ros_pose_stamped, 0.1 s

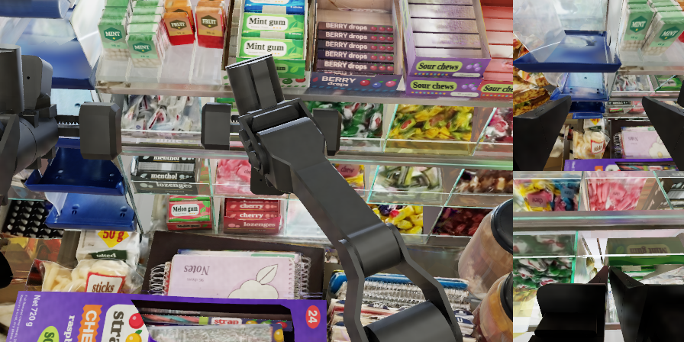R 447 -58 317, 72 3 -69, -1 100 3, 1. L 349 200 437, 76 -3 -64, -2 -100 2, 86. Camera -121 -65 1061, 54 3 -84, 5 -100 0
right_pose: {position: {x: 0.4469, y: -0.0575, z: 0.3166}, orientation: {x: 0.003, y: 0.920, z: 0.015, w: 0.391}}
right_gripper: {position: 0.0006}
left_pose: {position: {x: 0.3489, y: 0.2004, z: 0.4370}, orientation: {x: 0.907, y: -0.004, z: 0.421, w: 0.012}}
left_gripper: {position: 0.0860}

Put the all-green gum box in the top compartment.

right_pose: {position: {x: 0.4476, y: -0.0567, z: 0.3137}, orientation: {x: 0.000, y: 0.921, z: 0.016, w: 0.390}}
right_gripper: {position: 0.0000}
left_pose: {position: {x: 0.3489, y: 0.2005, z: 0.4373}, orientation: {x: 0.907, y: -0.004, z: 0.421, w: 0.012}}
